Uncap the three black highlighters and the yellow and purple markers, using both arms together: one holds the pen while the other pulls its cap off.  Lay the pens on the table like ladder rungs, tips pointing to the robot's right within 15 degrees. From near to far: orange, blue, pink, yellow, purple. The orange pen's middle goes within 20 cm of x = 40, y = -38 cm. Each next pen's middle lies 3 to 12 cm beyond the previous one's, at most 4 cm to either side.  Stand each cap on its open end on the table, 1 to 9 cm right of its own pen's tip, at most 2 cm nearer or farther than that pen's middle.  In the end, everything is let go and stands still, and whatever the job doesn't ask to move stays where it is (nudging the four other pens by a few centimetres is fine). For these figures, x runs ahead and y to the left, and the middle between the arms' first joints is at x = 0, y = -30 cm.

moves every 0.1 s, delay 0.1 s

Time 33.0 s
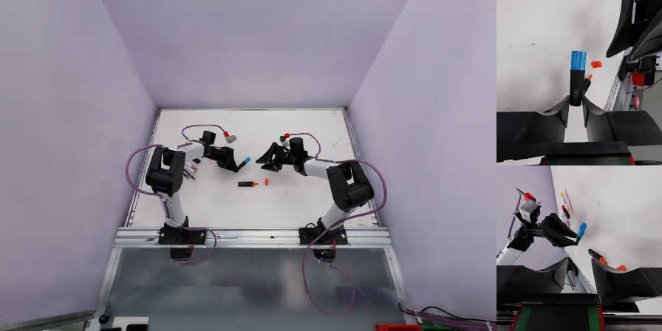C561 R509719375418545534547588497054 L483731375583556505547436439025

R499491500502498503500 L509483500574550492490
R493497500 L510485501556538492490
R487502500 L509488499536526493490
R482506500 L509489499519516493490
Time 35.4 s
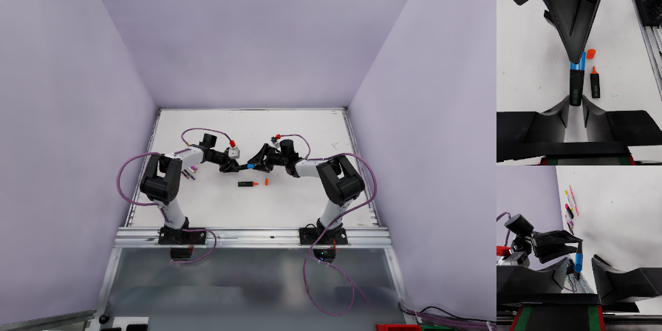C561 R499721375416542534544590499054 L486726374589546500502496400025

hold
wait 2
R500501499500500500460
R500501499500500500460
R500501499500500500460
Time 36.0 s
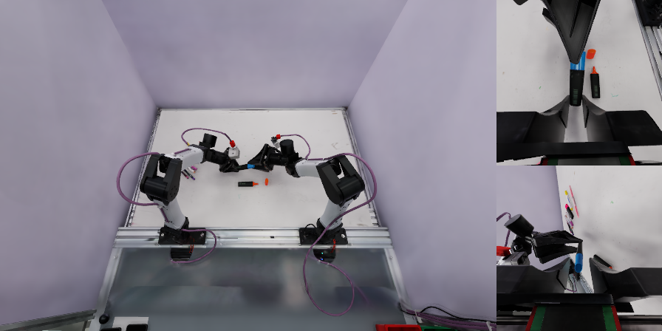C561 R499721375416542534544590499030 L486726374589546500502496400025

R500501499500500500484
R500501499500500500486
R500501499500500500486
R500501499500500500486
R508492501502502498490
R517484503504504497490
R527474505507507495490
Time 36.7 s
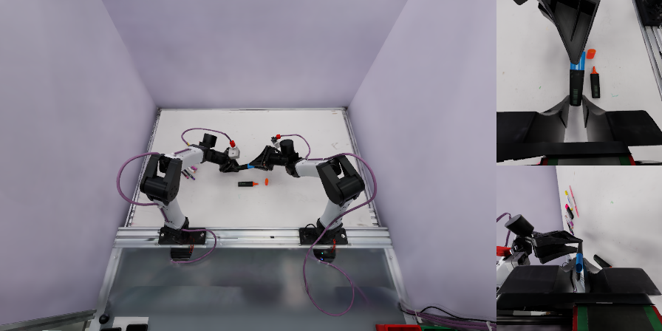C561 R500721375416542534544590499015 L486726374589546500502496400025

R535464506510509494490
R536463508511510495490 L497503501
R540462510512511495490 L492509499498497504490
R543462513513512494490 L485519498495495507490
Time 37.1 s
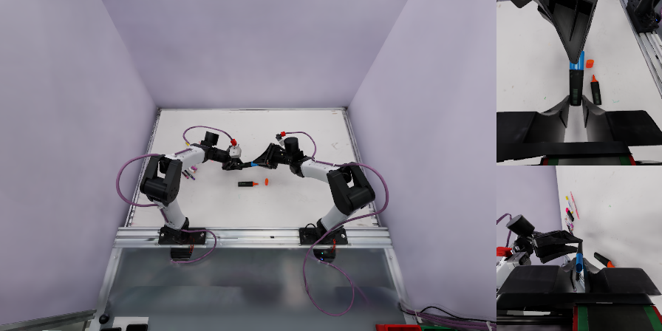C561 R505714375420545539549587501015 L491720374592539497496502400025

R544463514513513494490 L480525498493494510490
R548459517513513495490 L477529498491492511490
R541462511511510494490 L487522493492496507490
R528481504505505494490 L496515492495500503490
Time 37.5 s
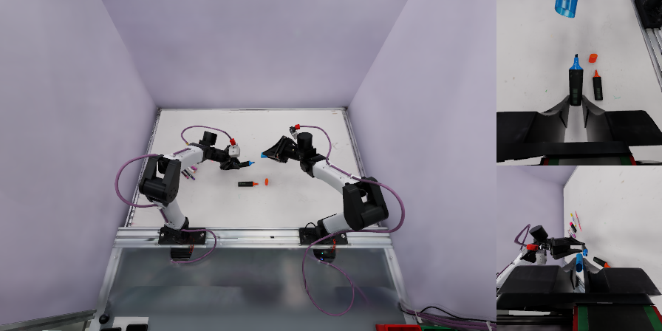C561 R516702380427541554552585506015 L487724375589546501502499400025

R524485503502503495490 L500506495
R521485502501501497490 L503499499
R516487501 L503496500502501497490
R510487499 L503496501502501497490
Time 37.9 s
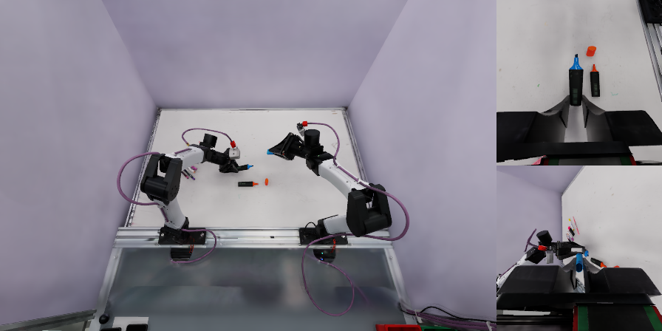C561 R523699382431543558555583504015 L486727374587549500503494400025

R504490496502498499490 L506501501502501504490
R502491495502498499490 L509505502502501511490
R502490497503498499490 L511510504503501518490
R502489497503498500490 L512513505502501523490
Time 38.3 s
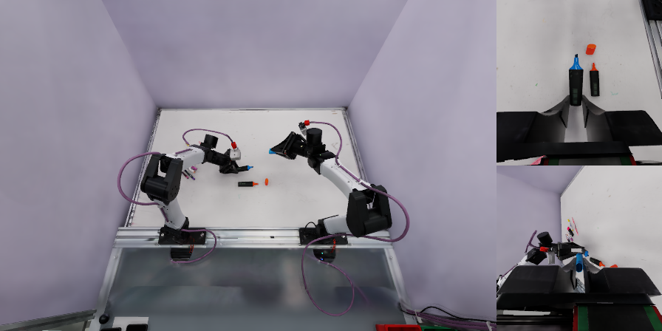C561 R524699382431545557556583503015 L486729373585553499503495400025

R502489498503498500490 L509516507502499525490
R502493499 L505518507502498526490
R502498500 L503521506501497527490
R501502500 L502522506501497526490
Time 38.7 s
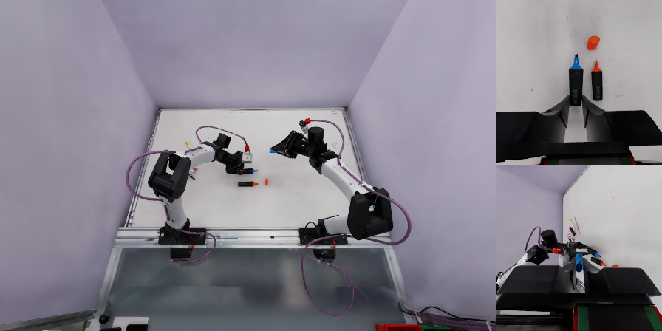C561 R524695381430542558556583507015 L491734373572569498500497400025

R501503500 L500520506501496520490
R500502501 L497518505501496513490
R500502501 L495510506502496508490
R500502501 L498503507502497504490
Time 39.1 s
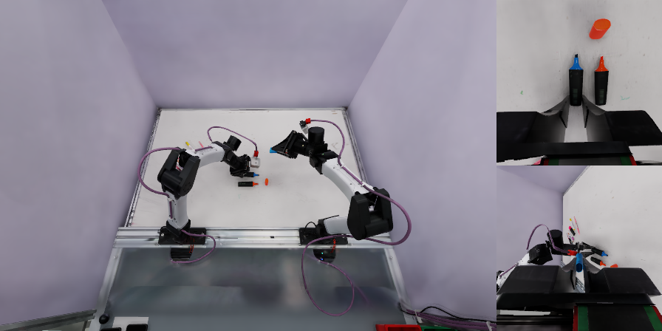C561 R524695381430543557556583507015 L492741373559581497500496400025

L499501507502497503519
L499500507502497503519
R499512499498501493490 L499500506502497503516
R498522496496501485490 L500500506502497502500
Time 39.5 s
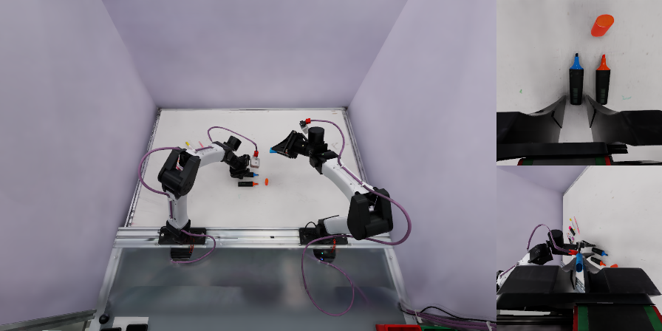C561 R525695381430543557556582507015 L491742373558582498501497400042

R497532494494501477490 L500488506501496502500
R496539492493500473490 L500476506500495502500
R498544491491501470490 L495466508498489505500
R502547491491501468490 L490460508495483507500
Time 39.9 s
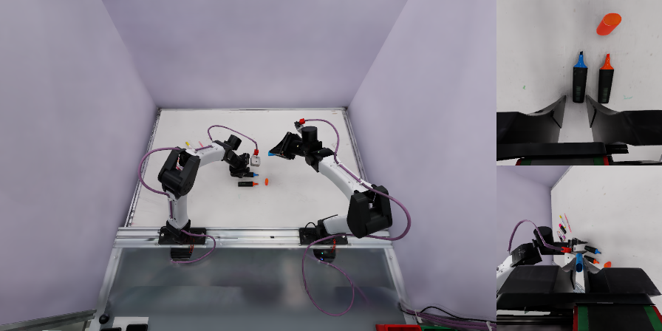C561 R523701380438556555569572505015 L491740375555583501505497400042

R504547491491501468490 L483460507494478509500
R505546490491501467490 L478462507493475510500
R507545490491501467490 L474467507494473510500
R507544490491501467490 L470471509494472510500
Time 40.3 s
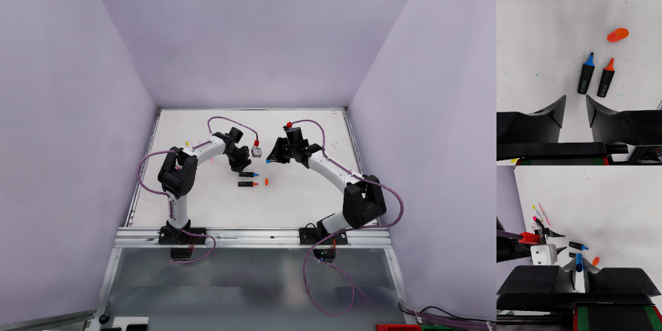C561 R521712377454574548586552502015 L489732378548588505523493403042

R508543490491500467490 L466477511495470509500
R510543489490500467490 L465480513496470509500
R511544490490500467490 L464484515497470508500
R513545490490500467490 L465486516498470508500
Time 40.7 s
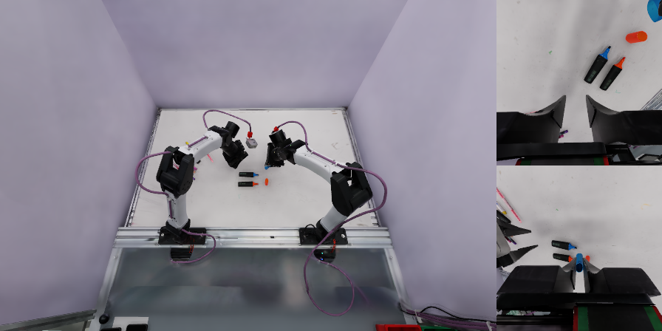C561 R519724375475588540596527501015 L481728382537592512548492413042

R514547491492500472490 L465489518499470508500
R515549492494500477490 L464492517499470508500
R515541493496500484490 L464495517500470507500
R513533495499500489490 L464497517500470507500
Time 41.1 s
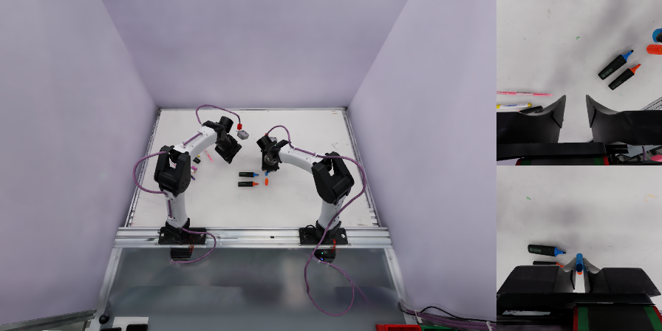C561 R520737374494594532600506501015 L471726388526594520571495429042

R510521496500500493490 L464498518501470507500
R509515496501500494490 L465497519502470506500
R509513494500500494490 L465497519503470506500
R510513493499501494490 L465496520504469505500
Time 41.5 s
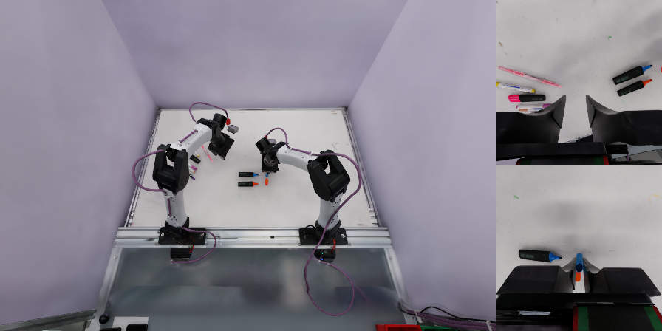C561 R521740374496594533600504502015 L462726392514596525587500451042

R510513492499501493490 L465496521506469505500
R511514491499501493490 L465495522507469505500
R509512491498500494490 L465495523508470504500
R506508493499500496490 L465495525510470504500
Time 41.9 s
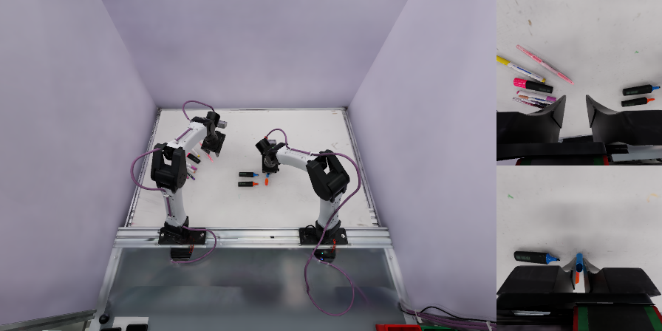C561 R522742374499594533600501501015 L452726396502595530597505477042

R503504496 L465495526511470503500
R503504496 L465494527512470503500
R503504497 L465495527513470503500
R503504497 L464495527513470503500
